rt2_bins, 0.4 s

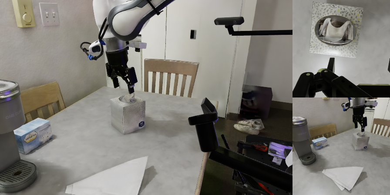R 647 -47 198, -8 -17 -98, -90 43 0, 88. Camera 281 694 492, 32 -87 -37, -94 -35 0

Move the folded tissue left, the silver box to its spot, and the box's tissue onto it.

0 129 81 142 125 129 137 0
